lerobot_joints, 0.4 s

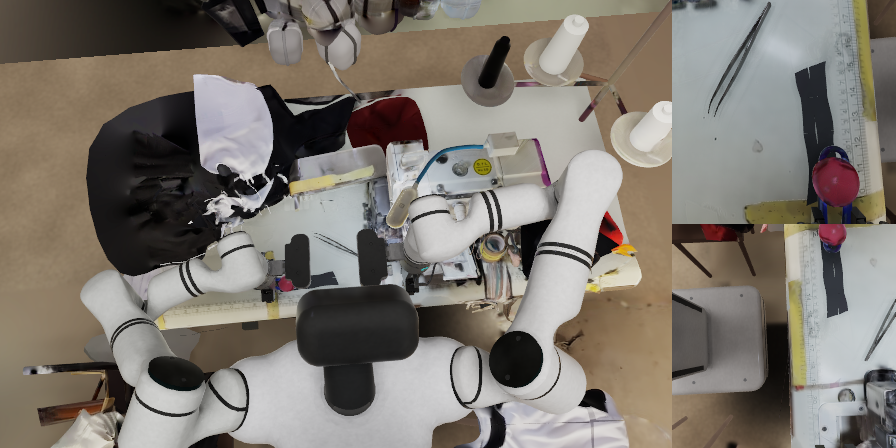R joints 72 71 -139 -122 -92 -84 185, 207 -134 153, 0 0 -100, 100 -1 0, 19. L joints -38 -96 129 113 132 97 -160, 241 139 50, 8 -4 -100, -99 6 -8, 25. Camera -22 12 1200, 32 -2 -95, -9 -100 -1
{"right_j1.pos": 72.2, "right_j2.pos": 71.3, "right_j3.pos": -139.1, "right_j4.pos": -121.8, "right_j5.pos": -92.2, "right_j6.pos": -83.7, "right_j7.pos": 185.4, "right_grip.pos": 30, "left_j1.pos": -37.6, "left_j2.pos": -96.5, "left_j3.pos": 129.2, "left_j4.pos": 113.2, "left_j5.pos": 132.3, "left_j6.pos": 96.8, "left_j7.pos": -160.2, "left_grip.pos": 40}

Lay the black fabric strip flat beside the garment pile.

{"right_j1.pos": 72.2, "right_j2.pos": 71.3, "right_j3.pos": -139.1, "right_j4.pos": -121.8, "right_j5.pos": -92.2, "right_j6.pos": -83.7, "right_j7.pos": 185.4, "right_grip.pos": 31, "left_j1.pos": -50.8, "left_j2.pos": -111.3, "left_j3.pos": 127.0, "left_j4.pos": 92.5, "left_j5.pos": 132.2, "left_j6.pos": 99.4, "left_j7.pos": -164.9, "left_grip.pos": 0}
